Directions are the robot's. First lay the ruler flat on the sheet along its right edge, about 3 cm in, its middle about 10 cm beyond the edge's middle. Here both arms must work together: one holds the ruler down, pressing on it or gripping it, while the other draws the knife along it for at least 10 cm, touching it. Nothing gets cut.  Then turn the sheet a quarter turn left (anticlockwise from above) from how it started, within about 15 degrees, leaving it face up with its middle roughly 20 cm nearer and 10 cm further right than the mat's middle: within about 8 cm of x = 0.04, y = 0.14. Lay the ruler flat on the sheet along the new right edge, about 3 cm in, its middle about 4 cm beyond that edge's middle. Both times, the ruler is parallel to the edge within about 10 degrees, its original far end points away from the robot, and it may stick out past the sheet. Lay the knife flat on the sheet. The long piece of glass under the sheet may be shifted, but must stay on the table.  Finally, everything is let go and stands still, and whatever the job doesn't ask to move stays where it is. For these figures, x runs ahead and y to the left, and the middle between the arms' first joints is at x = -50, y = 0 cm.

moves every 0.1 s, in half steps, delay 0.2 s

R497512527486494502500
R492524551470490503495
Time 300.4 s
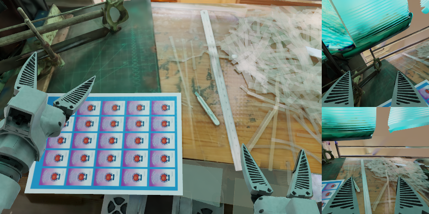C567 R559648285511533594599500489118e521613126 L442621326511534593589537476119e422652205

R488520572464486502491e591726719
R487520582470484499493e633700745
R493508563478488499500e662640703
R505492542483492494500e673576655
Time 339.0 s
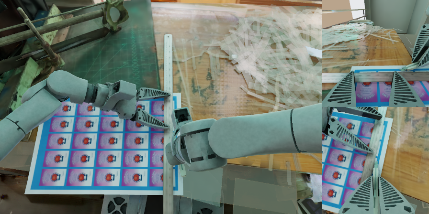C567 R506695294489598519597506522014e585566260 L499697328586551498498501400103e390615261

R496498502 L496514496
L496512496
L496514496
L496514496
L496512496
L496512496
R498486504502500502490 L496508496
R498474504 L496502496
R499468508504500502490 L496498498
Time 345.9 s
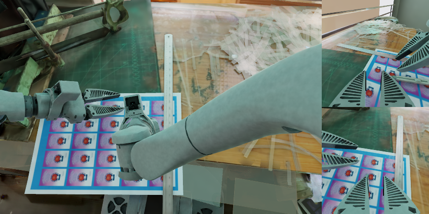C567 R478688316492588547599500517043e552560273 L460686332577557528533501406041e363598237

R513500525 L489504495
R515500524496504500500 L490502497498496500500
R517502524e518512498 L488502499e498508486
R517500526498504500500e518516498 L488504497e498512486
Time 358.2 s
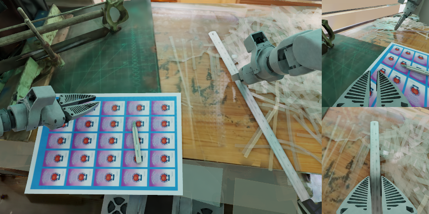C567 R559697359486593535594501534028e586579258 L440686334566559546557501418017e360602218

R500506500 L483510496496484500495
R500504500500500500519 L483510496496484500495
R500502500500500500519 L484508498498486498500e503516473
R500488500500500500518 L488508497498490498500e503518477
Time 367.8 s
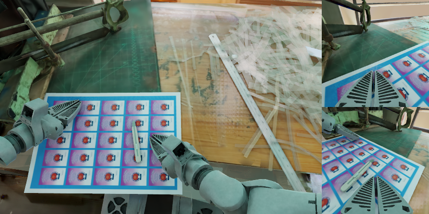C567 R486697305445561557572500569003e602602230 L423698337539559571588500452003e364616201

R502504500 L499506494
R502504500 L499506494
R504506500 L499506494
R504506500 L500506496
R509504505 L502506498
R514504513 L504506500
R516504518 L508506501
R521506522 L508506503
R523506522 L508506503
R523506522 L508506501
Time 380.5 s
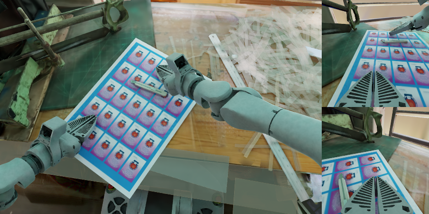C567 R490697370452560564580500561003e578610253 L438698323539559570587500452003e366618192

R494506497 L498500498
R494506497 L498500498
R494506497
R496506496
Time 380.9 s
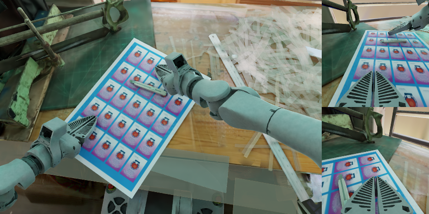C567 R489697370452560564580500561003e577610254 L438698323539559570587500451003e366618191

R497506494
R497506494
R497506494
R497506494
R497506494
R497506494
R497506494
R492506497498502500500 L496500498
R484506500 L495500494
R480506502496504500500 L495500493
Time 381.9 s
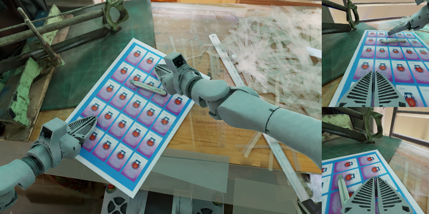C567 R488697371452560564580500560003e577610254 L438698322539559570587500451003e366618191

R478506502 L495500493
R478506502 L495500493
R480506500 L497500492
R482506500 L497500492
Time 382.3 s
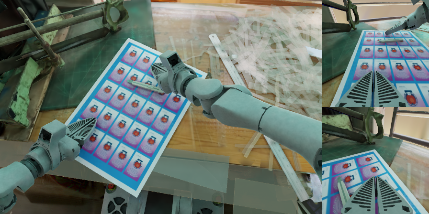C567 R485697372453560565581500559003e574611255 L437698321539559570587500452003e366617189

R480506500498502500500 L497500492
R478506502 L497500492
R480506500 L497500494
R480506500498502500500 L497500494
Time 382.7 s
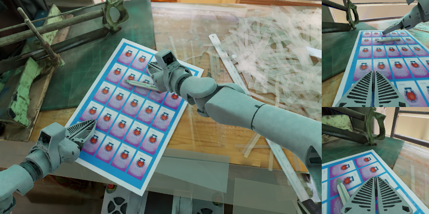C567 R482697373453560565581500559003e571611257 L438698319539559570587500451003e366617188

R480506500 L497500494
R478506501496504500500 L497500494
R480506500 L497500494
R480506498 L499500494
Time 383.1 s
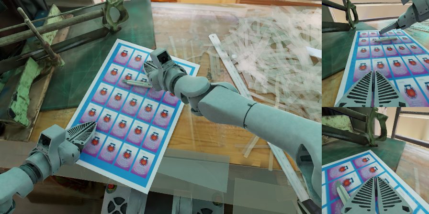C567 R478697375454560566582500558003e568612258 L438698317539559570587500451003e366616187

R478506499 L501500494
R478506501 L501500494
R480506500498502500500e480514498 L501500494
R480506500e480516498 L501500494
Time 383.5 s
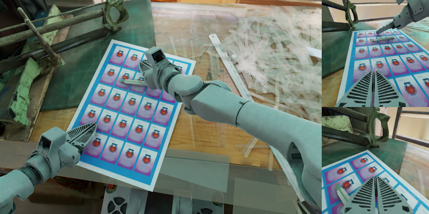C567 R475697376454560566582500557003e564613259 L438698316539559570587500452003e366616186

R480508498 L503500494
R480506500498502500500 L505500493
R482506500 L504500496
R480506500 L506500495
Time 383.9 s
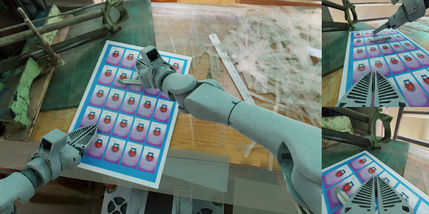C567 R471697377455560566583500556003e560615259 L439698315539559570587500452003e366616185

R482506500498502500500 L506500495e507508491
R482506498 L506500495e507508491
R484506498 L506500497
R486506498496502500500 L504500498
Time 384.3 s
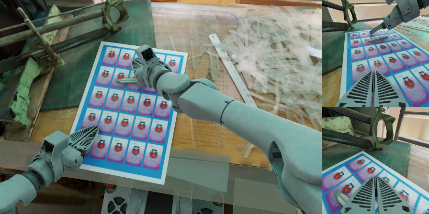C567 R468697378456559567583500555003e557615260 L441698313539559570588500452003e367616184

R486506498 L504500500
R488506497 L504500500
R488506497498502500500 L504500500
R490506497 L502500500
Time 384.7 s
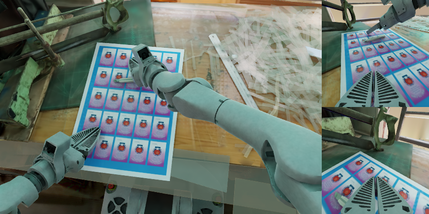C567 R466697379456560567584500555003e554616260 L442698313539559570587500452003e368617183

R490506497 L502500502
R492506497 L502500502
R492506497 L502500502
R494506497
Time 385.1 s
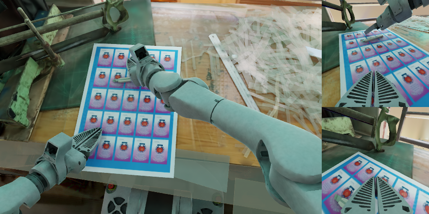C567 R464697380457560568584500554003e552616260 L443698312539559570587500452003e368617183

R494506497 L500500502
R494506497 L500500502
R493506495
R495506494496502500500 L500500502
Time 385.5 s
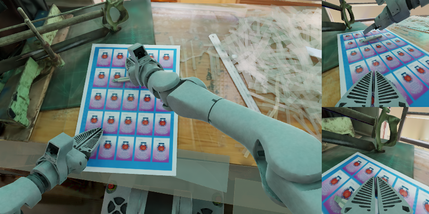C567 R463697380457560568584500554003e551616260 L444698312539559570587500452003e368618183

R493506495 L502500502
R494506497 L502500504
R492506497 L502500504
R494506497 L502500504
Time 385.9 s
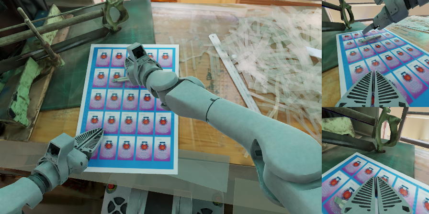C567 R462697381457560568584500554003e549616261 L445698312539559570587500452003e368618183

R493506495 L502500502
R493506495 L502500502
R493506495
R495506494
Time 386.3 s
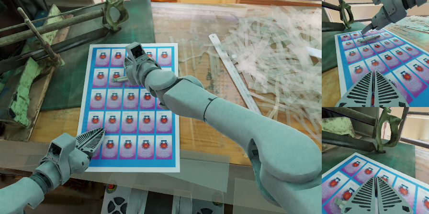C567 R461697381457560568584500554003e548616261 L445698312539559570588500452003e368618184

R497506492
R497506492
R497506492
R497506494
R497506494
R497506492
R499478492
R499450492
R529444491496504498506
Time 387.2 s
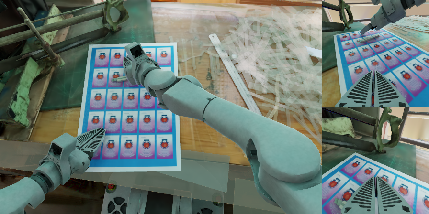C567 R461697380457560567584500554003e549616261 L446698312539559570587500452003e368618184

R557456485493506495506
R559472485493504495505
R559478485493504495506
R566486482491504495506e547492489
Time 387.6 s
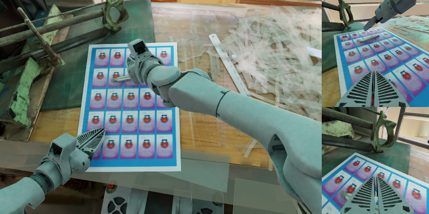C567 R467691376460564565585500552006e558611262 L446698312539559570587500452003e368618184

R572488480491504495500e549494486
R577502471489504493507
R575502469487504493506
R572490480491506495500
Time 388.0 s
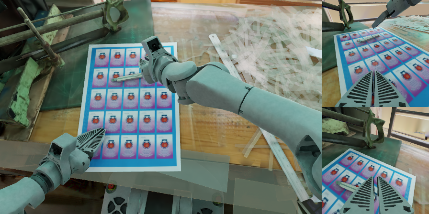C567 R480689372463569562586500551011e567608260 L446698312539559570587500452003e368619184

R572486480491506495507
R572490478489504495507
R572488480491504495505e534490484
R570488478491504495507e532494482
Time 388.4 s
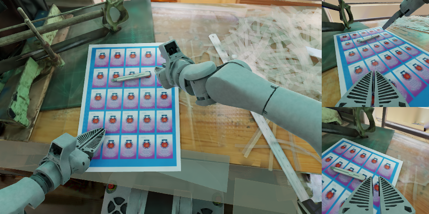C567 R496690365469576557588500548019e576605257 L446698312539559570587500452003e368619184

R571500470489504493506
R573500470489504493500
R572490476489504495507
R572488478489504495507
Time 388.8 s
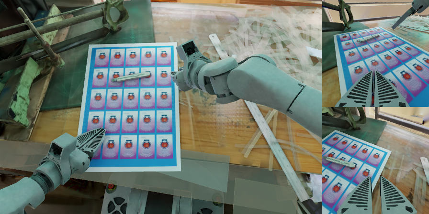C567 R510690360473581552589500546024e583603254 L446698312539559570587500452003e368619184

R568488478491504495500
R568490476492504497506e524492481
R568492474490504497506e522494481
R571498470487504495500
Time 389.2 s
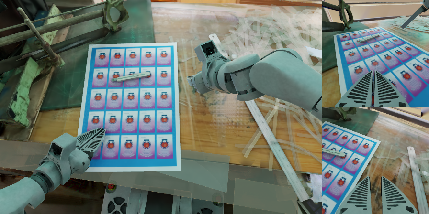C567 R522689356477585548590500543030e588599252 L446698312539559570587500452003e368619184

R571498470489504495507
R570490476491504495506
R568492474489502495500
R567492472489502495507
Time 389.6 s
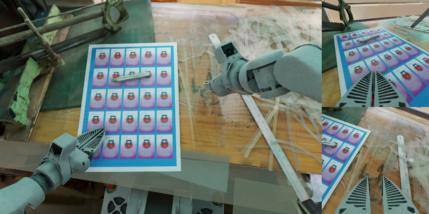C567 R536689350482589542591500541036e592598248 L446698312539559570587500452003e368619184

R573494474489504495507
R573494474489504495505e511492491
R574494475489504493507e509492491
R568498474489504495506
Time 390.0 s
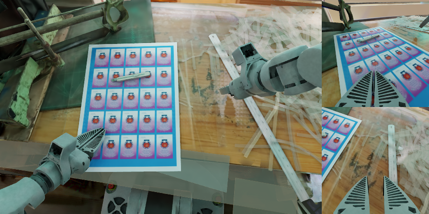C567 R550689344485593535592500539043e595594246 L446698312539559570587500452003e368619184

R560496477492502497500
R547494485494502497500
R533504490496502496505
R526514495496502498505
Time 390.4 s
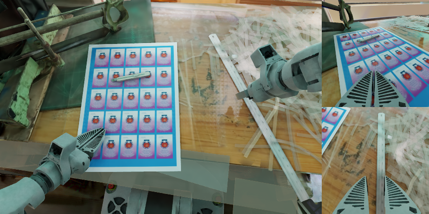C567 R562689339488595529593500538047e597593244 L446698312539559570587500452003e368619184

R519516494
R514514496498500498500e502488502
R512512497e500486504
R505494509500500500500
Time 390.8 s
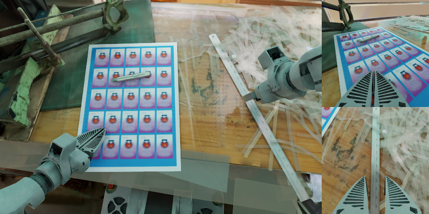C567 R568692337490596526593500537050e597593244 L446698312539559570587500452003e368619184

R503496508
R506502501
R506504499
R506504499498502500500
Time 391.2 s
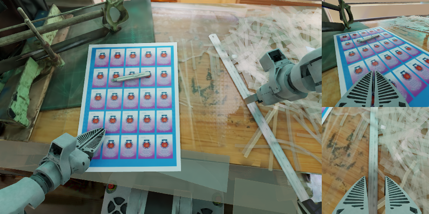C567 R570694337491596525593499536050e597591245 L446698312539559570587500452003e368619184

R506504499
hold
Re502490502
Re502490502
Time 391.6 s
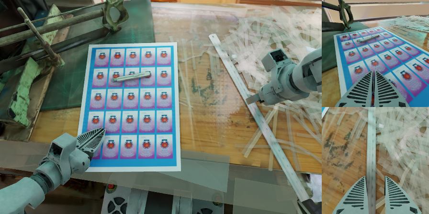C567 R571695337491597525593500536050e597591245 L446698312539559570587500452003e368619184

R493488511
R491490509
R493494505
R494494503
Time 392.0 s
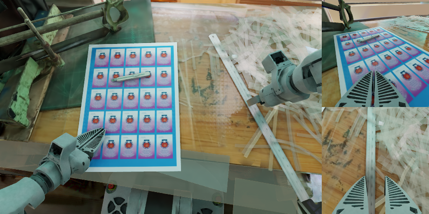C567 R572696336492597524593499536050e597591245 L446698312539559570587500452003e368619184

R496496504
R498496502
hold
hold
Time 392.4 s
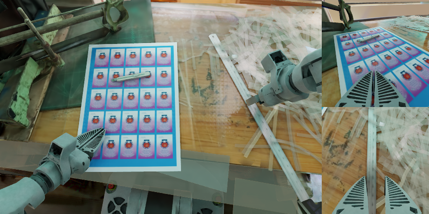C567 R571695336491597524593500536050e597590245 L446698312539559570587500452003e368619184

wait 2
R496504500
R494506499
R494508499
R493512495
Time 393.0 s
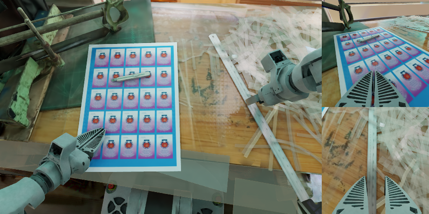C567 R570695337491597524593500536051e597590245 L446698312539559570587500452003e368619184

R491512495
R493512495
R493512495
R491512493
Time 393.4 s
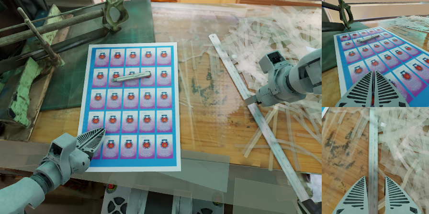C567 R569696336491597524593500536051e597591245 L446698312539559570587500452003e368619184

R491510493e504494498
R496510496e504494498
R502506502
R502506502
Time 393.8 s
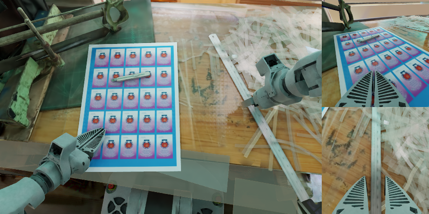C567 R568698335490597524593500536051e597591245 L446698312539559570587500452003e368619184

R504510498
R506512495
R505514493
R505516493
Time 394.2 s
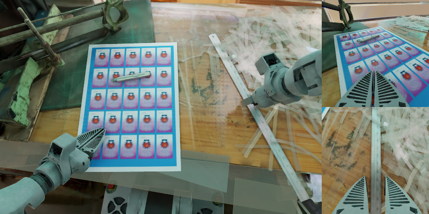C567 R567697336490596525593500536051e597591245 L446698312539559570587500452003e368619184

R505516493
R505516493
R505516491
R505516491
